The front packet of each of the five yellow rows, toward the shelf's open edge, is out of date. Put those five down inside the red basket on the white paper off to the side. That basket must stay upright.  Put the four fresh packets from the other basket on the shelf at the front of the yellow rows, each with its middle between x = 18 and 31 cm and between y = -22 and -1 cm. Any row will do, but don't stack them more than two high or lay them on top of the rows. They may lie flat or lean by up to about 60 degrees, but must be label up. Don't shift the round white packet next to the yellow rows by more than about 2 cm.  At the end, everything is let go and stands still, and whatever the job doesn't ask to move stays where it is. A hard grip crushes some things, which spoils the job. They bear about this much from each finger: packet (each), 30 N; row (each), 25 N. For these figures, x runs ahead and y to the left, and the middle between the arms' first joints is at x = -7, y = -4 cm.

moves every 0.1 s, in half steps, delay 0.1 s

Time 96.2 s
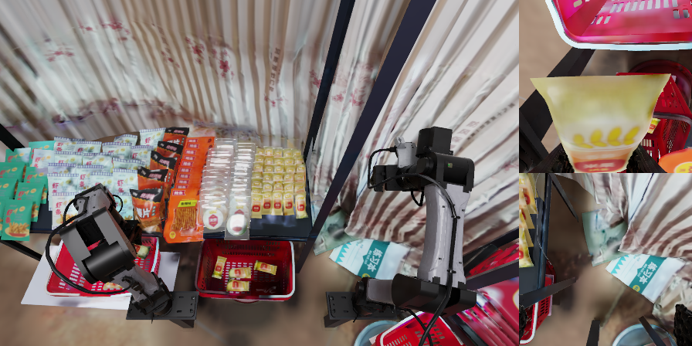C556 R594668359498589546600501502094 L402734325523595477511521597033

L465564477508484494500
L464568483510486497500
L465570490513488498500
L470564494513490498500
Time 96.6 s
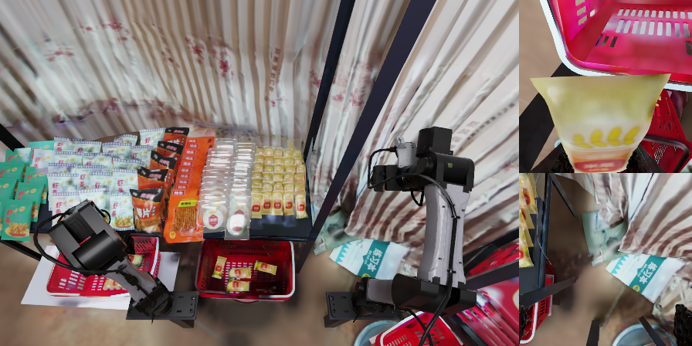C556 R594668359498589546600501502094 L395745321527594481501520598033

L470566500517492500500
L471570509519492500500
L478560514519494500500
L479562518521494501500
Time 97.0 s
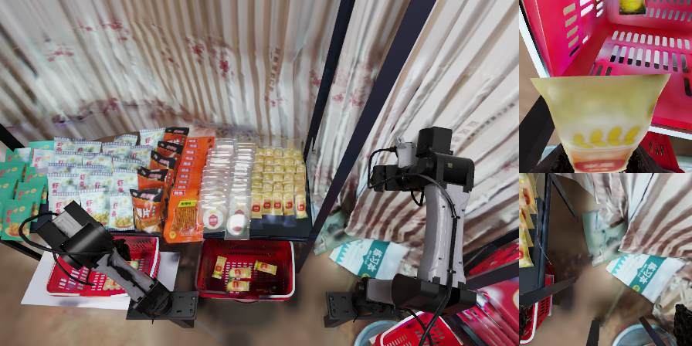C556 R594668359498589546600501502094 L388757320528595485496517599033

L480564523525496502500
L486556523523496500500
L489560526526496498500
L487564531530496500500
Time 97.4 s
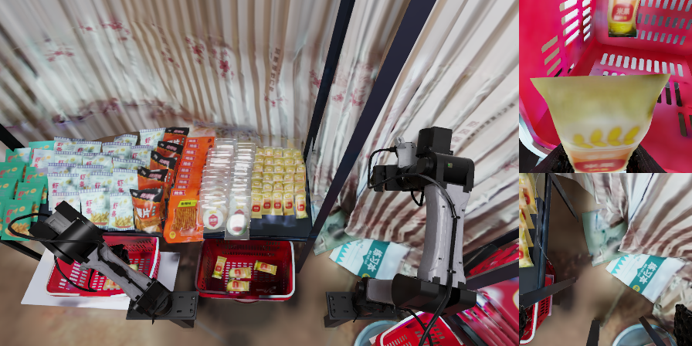C556 R594668359498589546600501502094 L384768321526596491494511599033

L491554531527498501500
L493558532529498502500
L491562537531498502500
L495550532527498501500
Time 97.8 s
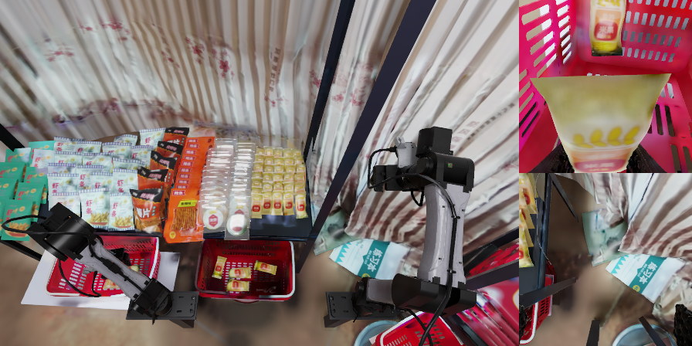C556 R594668359498589546600501502094 L381780323524597499492503600033

L495554532529500502500
L491558539530500504500
L494548536529500502500
L495554539528500503500
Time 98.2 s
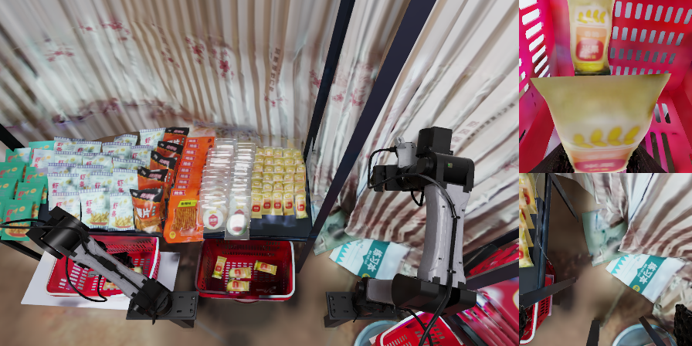C556 R594668359498589546600501502094 L382791323524597505492497600033

L484554547532500507500
L482548545530500506500
L491552545528500505500
L491546545526500505500
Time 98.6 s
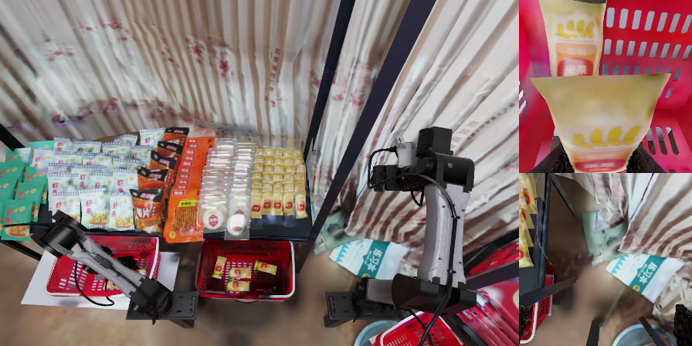C556 R594668359498589546600501502094 L381802326522597511492491599033

L495546545524500504500
L498532542520500503500
L501522540518500502500
L501516540517500500500
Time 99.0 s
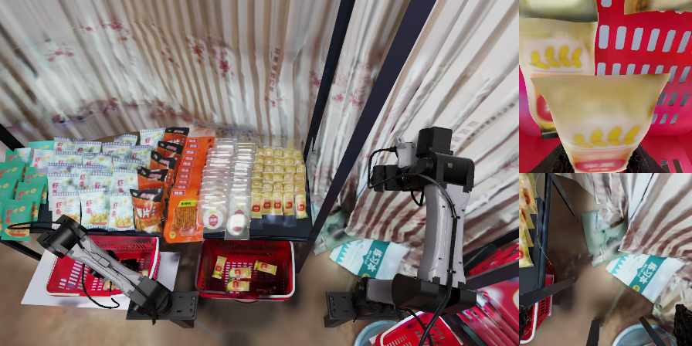C556 R594668359498589546600501502094 L381811327519597514492487599033

L503514539515500499500
L507510536514500496500
L510504533514498496500
L510504531514498496500
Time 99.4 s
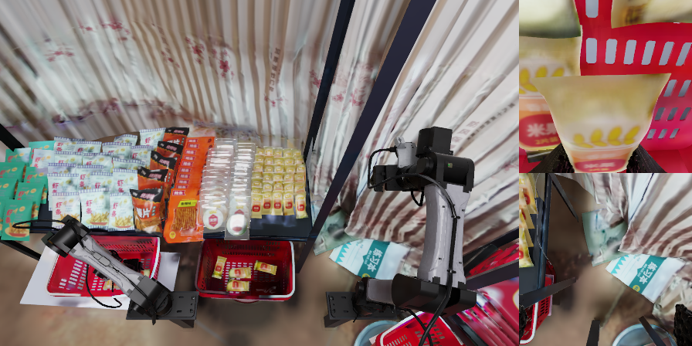C556 R594668359498589546600501502094 L381815329518597515494486599033

L510504531514498496500
L510506531512498496500
L510502531513498494520
L509496529513498494520
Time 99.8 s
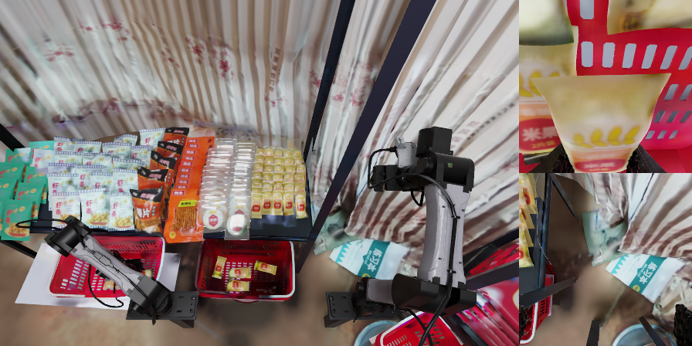C556 R594668359498589546600501502094 L381817330518597516493485599040

L507492523512498496512
L508490520510498495500
L507490522510498497500
L508490520510498495500
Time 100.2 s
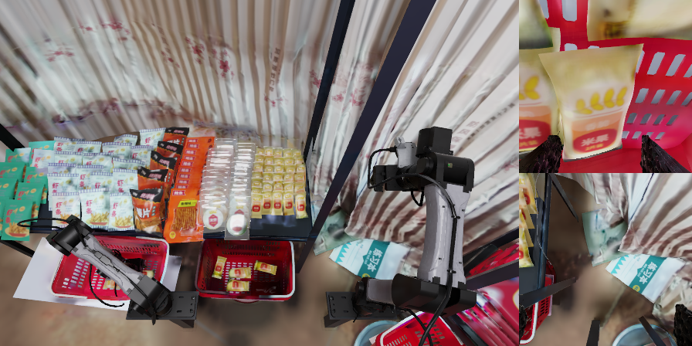C556 R594668359498589546600501502094 L382818330518597517493484599052

L506490519510498497500
L506490515508500496500
L503492510
L500492506
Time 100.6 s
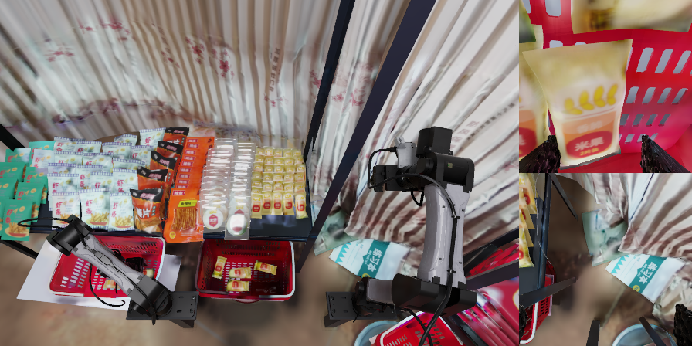C556 R594668359498589546600501502094 L382817333519596521492481598052

L499494504
L497494501
L496494501
L496494501
L496496501
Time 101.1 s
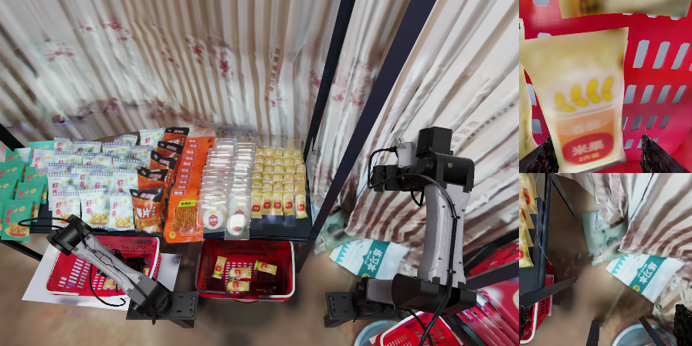C556 R594668359498589546600501502094 L382817333520596521492480598052

L496496501
L496496501
L496496501
L498496499
hold
L503500497
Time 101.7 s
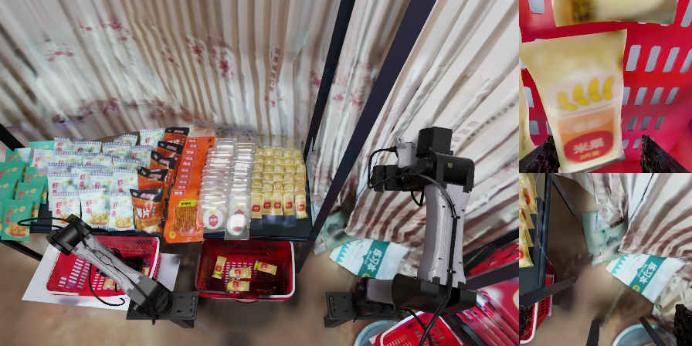C556 R594668359498589546600501502094 L381816334519596522492479598052

L504500495
L504502495
L504500495
L503502497
hold
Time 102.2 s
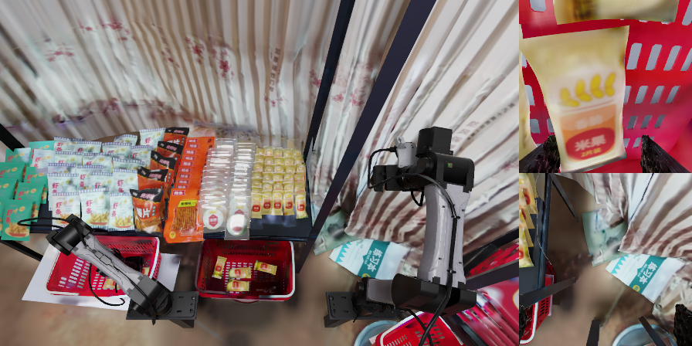C556 R594668359498589546600501502094 L382816333520596521492480598052

hold
L496474492
L490448486
L488416481498500499500
L483400475496500499500
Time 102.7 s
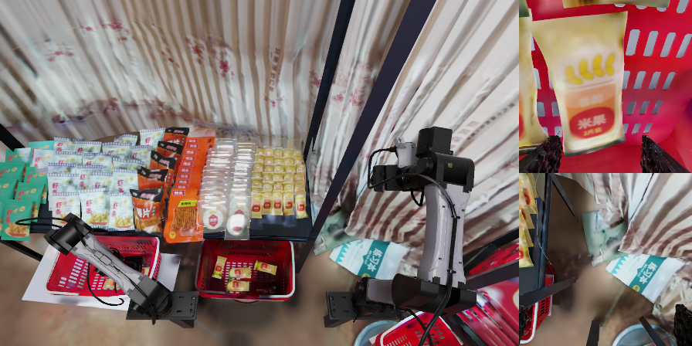C556 R594668359498589546600501502094 L381810333520596521492480598052

L495396471489502494500
L512402464482502490500
L529408459475504485500
L539412454472504482500
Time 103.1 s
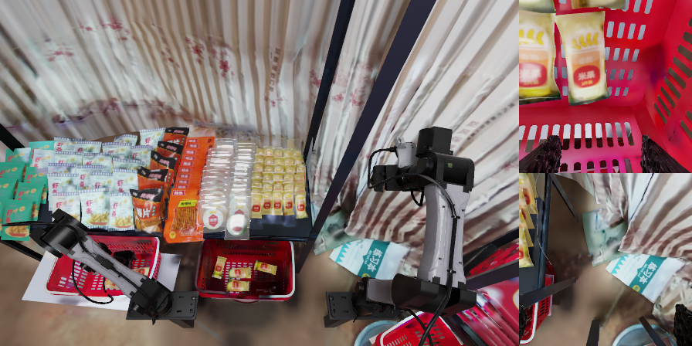C556 R594668359498589546600501502094 L379792331521596519491482598052

L544412454469504481500
L548410453468504483500
L552408454468506483500
L556406454465504484500
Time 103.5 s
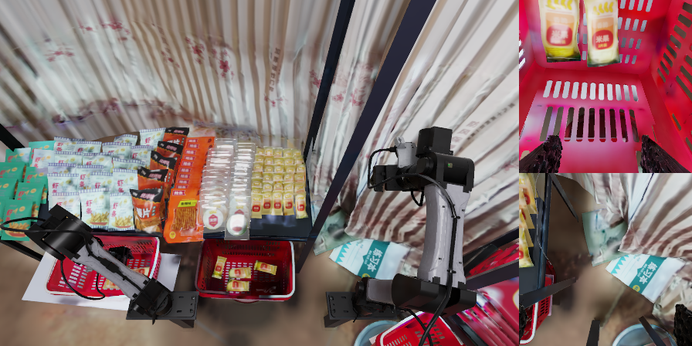C556 R594668359498589546600501502094 L382777328526596510494492599052

L556404454465504484500
L557402452465504486500
L558398454467506486500
L555396458468506489500
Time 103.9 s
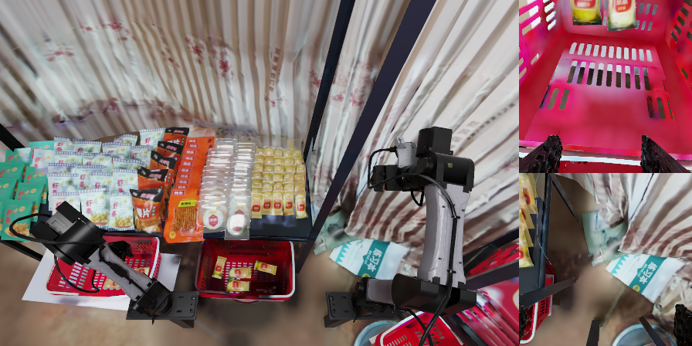C556 R594668359498589546600501502094 L389761325530595499497502600052

L554392466469510491500
L552388471470512496500
L552384484475518500500
L556382492478520503500
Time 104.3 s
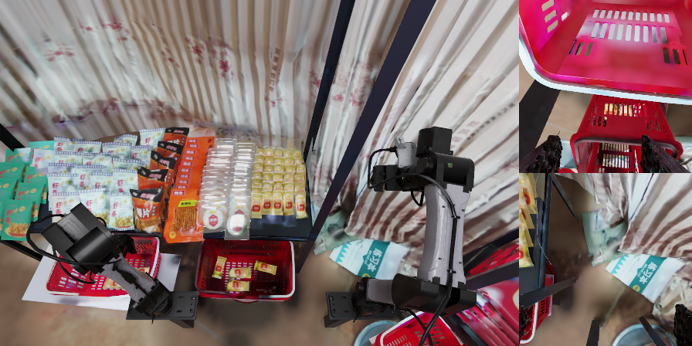C556 R594668359498589546600501502094 L396744324530595488506511599052

L561384508484526505500
L565388520487532506500
L568402536494534506500
L567412544499536508500
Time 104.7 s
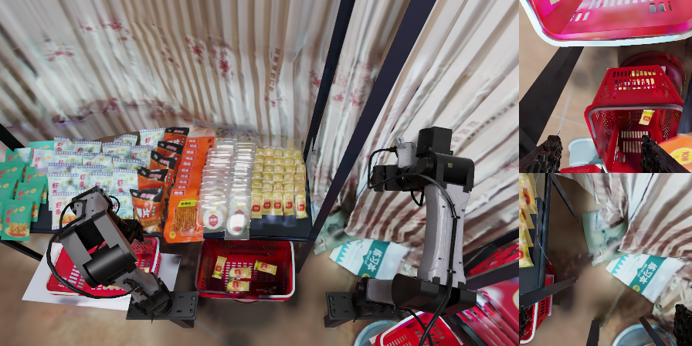C556 R594668359498589546600501502094 L407727330522596483526511596052

L562432547502530507500
L558444547506526506500
L548456544506522506500
L551462547507522505500
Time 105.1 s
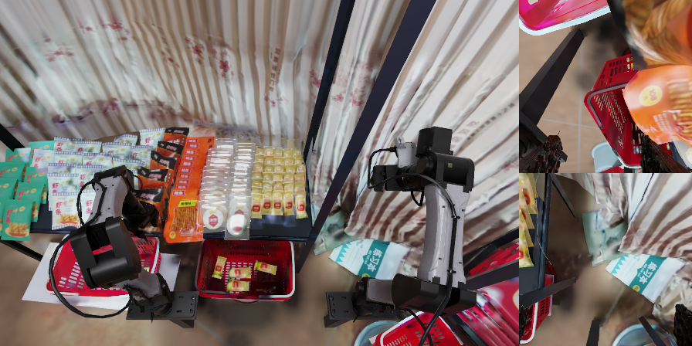C556 R594668359498589546600501502094 L417718339515597483544509589052

L556466553509524503500
L558470554509524503500
L565480552506524502500
L569488551503524499500
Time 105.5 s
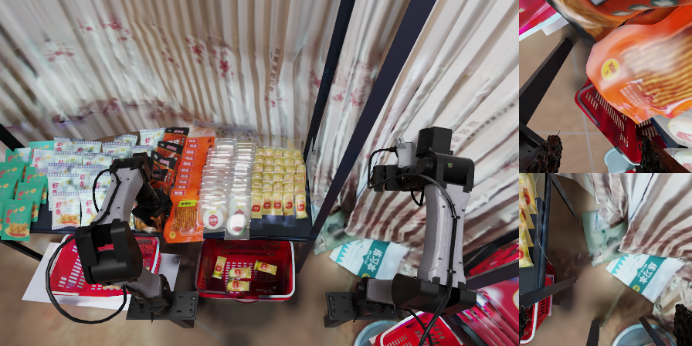C556 R594668359498589546600501502094 L427713347511599489559503581052

L571494552501524498500
L574498549501522498496
L577498546501522498500
L580500545501522498500
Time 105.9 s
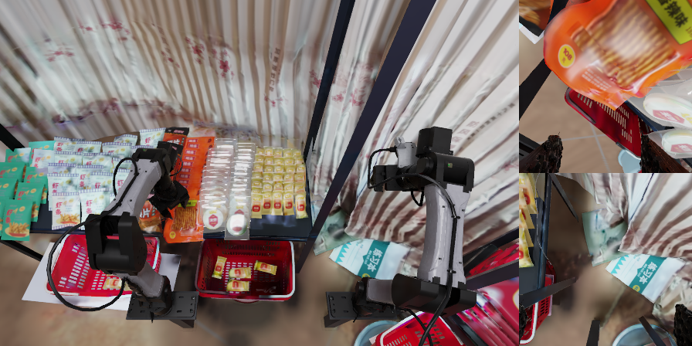C556 R594668359498589546600501502094 L439711353509599489572501570049

L582502543503522499500
L583504541503520499500
L584506540503520499500
L586508540503520499500
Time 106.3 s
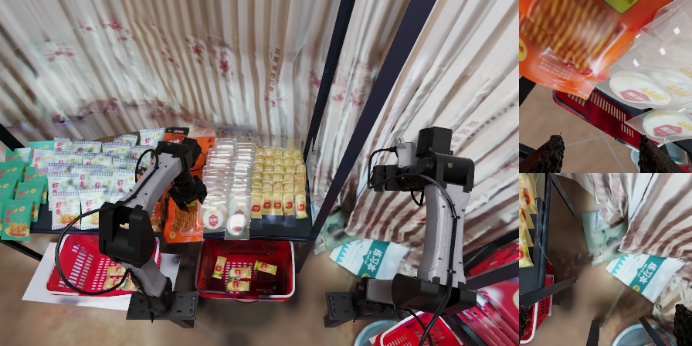C556 R594668359498589546600501502094 L453711358507599490581500558049

L588510539504520499500
L589512535505518498500
L590514533507518498500
L591514536509516499500
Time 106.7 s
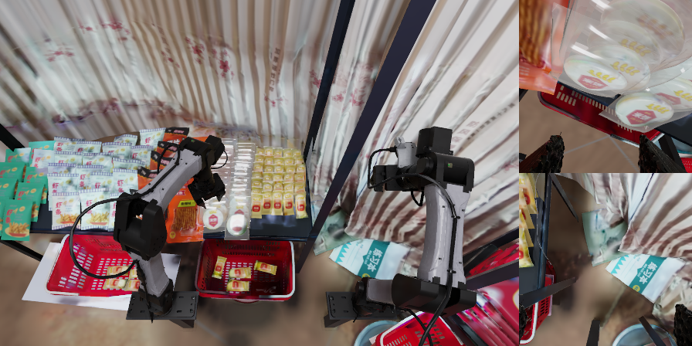C556 R594668359498589546600501502094 L466711361507599491589498546049

L593516538510516497500
L594518539511516498500
L596518540513516498500
L596518540516516497500
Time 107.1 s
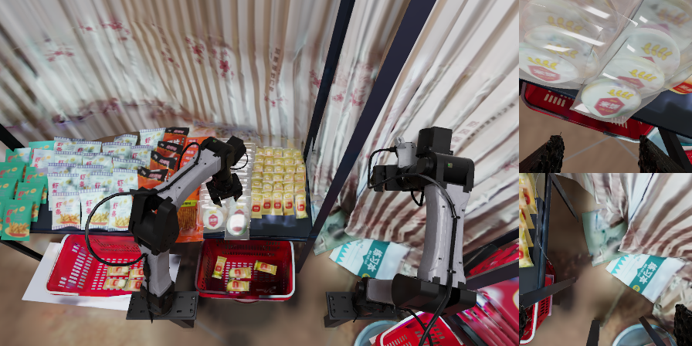C556 R594668359498589546600501502094 L480712362507599492593497535049

L598520540518514496500
L598522540518514496500
L599524543520512496500
L602526542522512497500
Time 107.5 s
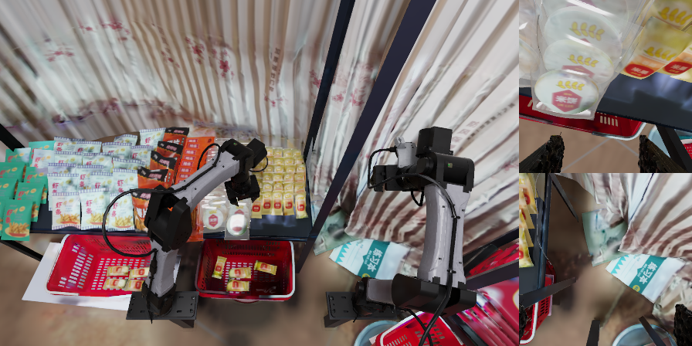C556 R594668359498589546600501502094 L495713363508600495597493525049

L603526540523512495500
L601526539525510496500
L603526540525510494500
L603530538525510494500
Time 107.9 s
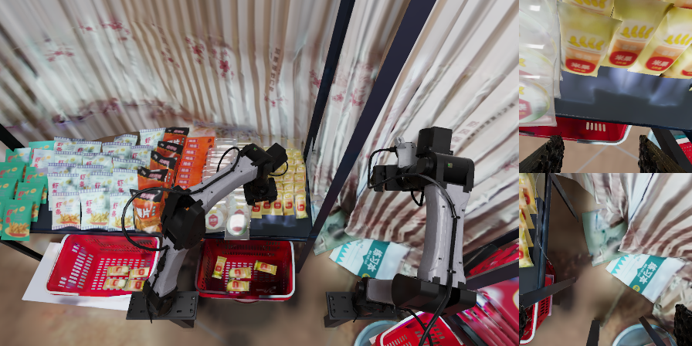C556 R594668359498589546600501502094 L509715363510599501598490515049

L603530538526508492500
L605534539526508492500
L608536537529506491500
L606538537527506490500
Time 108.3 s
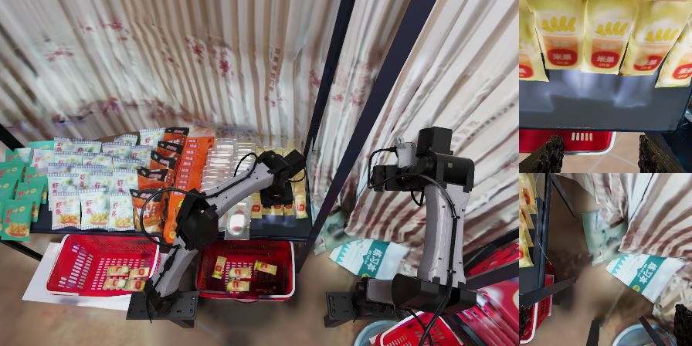C556 R594668359498589546600501502094 L522717363513599507599487507049

L579532536522502493500
L570532537522500493500
L563534539520498492500
L563536539520498490500
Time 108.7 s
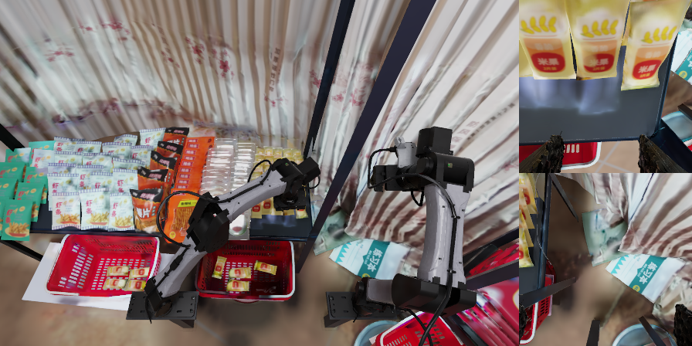C556 R594668359498589546600501502094 L531721363515598511599485502049

L561536538520498492500
L554530533518498491500
L545530535515498493500
L538530536515496493500
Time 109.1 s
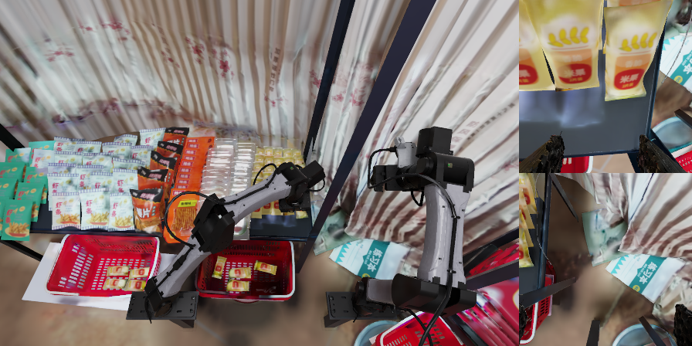C556 R594668359498589546600501502094 L535723364516598514599483500049

L534534537515496494500
L534538537513496494500
L531542534512496496500
L531544532512496496500
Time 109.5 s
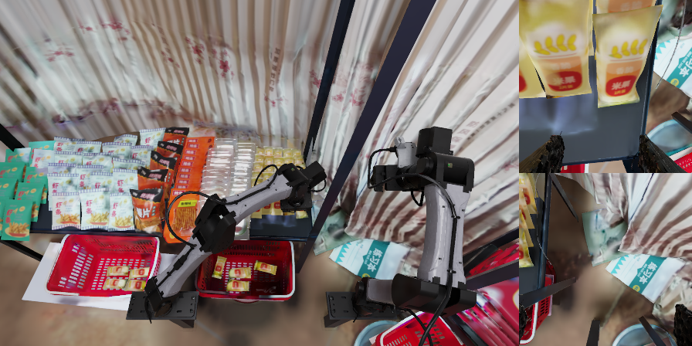C556 R594668359498589546600501502094 L537725365518597515598482500049

L527540531511496498500
L524538527510496497500
L522536527509496499500
L521532524510496497500
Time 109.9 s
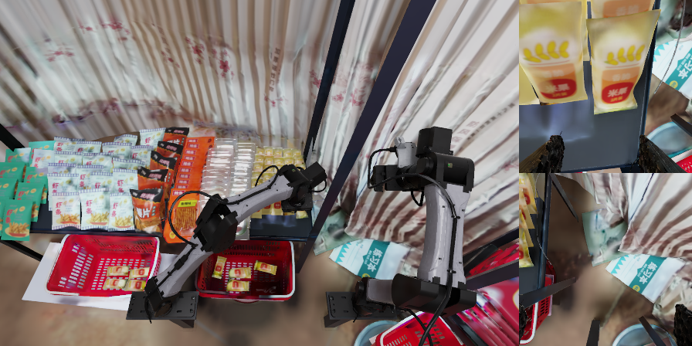C556 R594668359498589546600501502094 L538726366518597516598482500049

L521532524510496497500
L521530524510496497500
L518528521507498498500
L512520515
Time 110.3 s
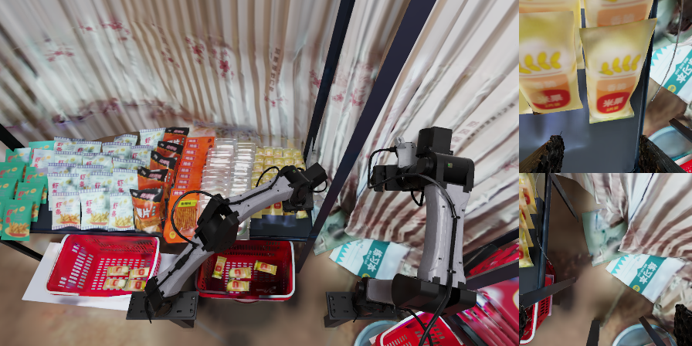C556 R594668359498589546600501502094 L539729367518597518598482501049

L509506510
L508490507
L505488504
L502490501
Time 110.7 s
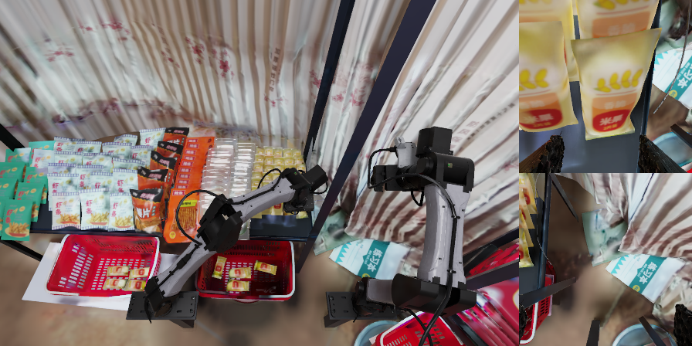C556 R594668359498589546600501502094 L540731369518596520598481501049

L502490501
L502490501
L502492501
L500492500
L501494498
L501494498
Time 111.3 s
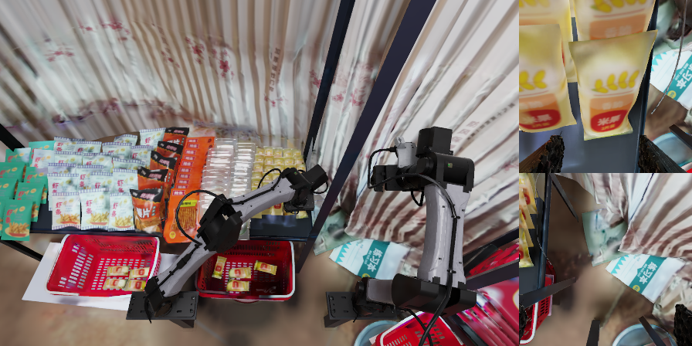C556 R594668359498589546600501502094 L540731369519596520598481500049

L499494497
L499496497
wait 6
L503516497
L508528496500504500500
L510534497
L512538502
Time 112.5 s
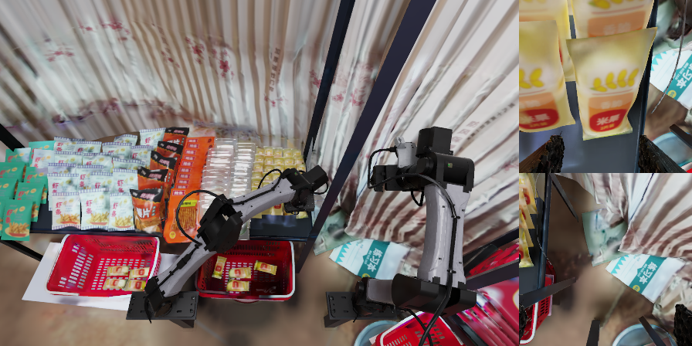C556 R594668359498589546600501502094 L541732368518596520598481500049

L513538506
L510542508
L507544505
L505548504
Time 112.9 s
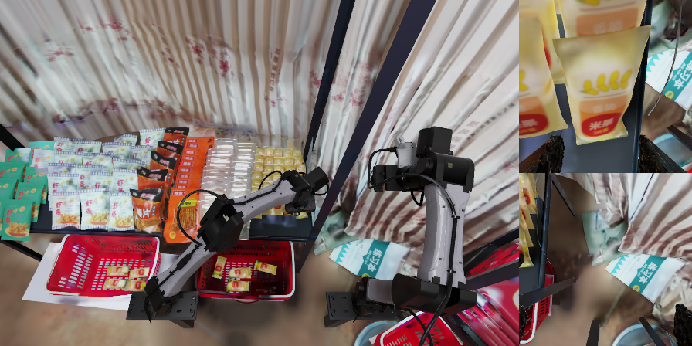C556 R594668359498589546600501502094 L542733369521596521598479499049

L505552504
L505558504
L503564503496502505500
L501562503495502507500
